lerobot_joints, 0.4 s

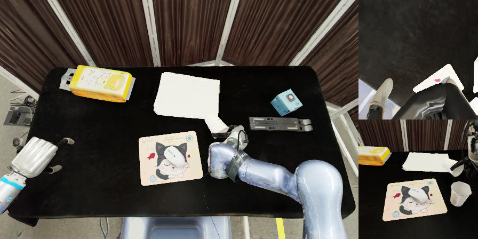R joints 73 -93 29 -76 46 76 -18, 481 -179 86, 56 58 -59, 47 -81 -36, 68, tips -20 83 130, -34 137 142, -31 77 86, -48 80 77, -59 83 58. L joints -37 -57 27 -88 84 89 0, 352 377 196, 13 -35 -93, 87 -42 27, 81, tips 11 81 130, 26 152 141, 27 84 83, 38 88 64, 54 84 56. Camera 223 -20 854, 37 2 -93, 2 -100 -1
{"right_j1.pos": 72.7, "right_j2.pos": -92.7, "right_j3.pos": 29.1, "right_j4.pos": -75.9, "right_j5.pos": 45.9, "right_j6.pos": 76.5, "right_j7.pos": -17.6, "right_grip.pos": 70, "right_thumb_x.pos": -20.4, "right_thumb_y.pos": 82.6, "right_thumb_z.pos": 130.4, "right_index_x.pos": -33.5, "right_index_y.pos": 137.5, "right_index_z.pos": 142.2, "right_middle_x.pos": -30.8, "right_middle_y.pos": 77.5, "right_middle_z.pos": 86.2, "right_ring_x.pos": -47.6, "right_ring_y.pos": 79.6, "right_ring_z.pos": 77.4, "right_little_x.pos": -58.7, "right_little_y.pos": 82.6, "right_little_z.pos": 57.5, "left_j1.pos": -36.8, "left_j2.pos": -56.5, "left_j3.pos": 27.5, "left_j4.pos": -88.2, "left_j5.pos": 83.5, "left_j6.pos": 88.9, "left_j7.pos": -0.3, "left_grip.pos": 80, "left_thumb_x.pos": 10.9, "left_thumb_y.pos": 81.4, "left_thumb_z.pos": 130.1, "left_index_x.pos": 26.2, "left_index_y.pos": 152.1, "left_index_z.pos": 141.3, "left_middle_x.pos": 27.1, "left_middle_y.pos": 83.6, "left_middle_z.pos": 82.7, "left_ring_x.pos": 37.8, "left_ring_y.pos": 87.7, "left_ring_z.pos": 63.6, "left_little_x.pos": 54.5, "left_little_y.pos": 83.7, "left_little_z.pos": 55.6}

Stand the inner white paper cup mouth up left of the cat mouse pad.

{"right_j1.pos": 73.1, "right_j2.pos": -85.7, "right_j3.pos": 27.9, "right_j4.pos": -87.8, "right_j5.pos": 41.5, "right_j6.pos": 78.1, "right_j7.pos": -19.7, "right_grip.pos": 66, "right_thumb_x.pos": -20.4, "right_thumb_y.pos": 82.6, "right_thumb_z.pos": 130.4, "right_index_x.pos": -33.5, "right_index_y.pos": 137.5, "right_index_z.pos": 142.2, "right_middle_x.pos": -30.8, "right_middle_y.pos": 77.5, "right_middle_z.pos": 86.2, "right_ring_x.pos": -47.6, "right_ring_y.pos": 79.6, "right_ring_z.pos": 77.4, "right_little_x.pos": -58.7, "right_little_y.pos": 82.6, "right_little_z.pos": 57.5, "left_j1.pos": -36.8, "left_j2.pos": -56.5, "left_j3.pos": 27.5, "left_j4.pos": -88.2, "left_j5.pos": 83.5, "left_j6.pos": 88.9, "left_j7.pos": -0.3, "left_grip.pos": 86, "left_thumb_x.pos": 10.8, "left_thumb_y.pos": 82.2, "left_thumb_z.pos": 129.5, "left_index_x.pos": 26.3, "left_index_y.pos": 151.8, "left_index_z.pos": 141.3, "left_middle_x.pos": 27.1, "left_middle_y.pos": 83.6, "left_middle_z.pos": 82.7, "left_ring_x.pos": 37.8, "left_ring_y.pos": 87.7, "left_ring_z.pos": 63.6, "left_little_x.pos": 54.5, "left_little_y.pos": 83.7, "left_little_z.pos": 55.6}
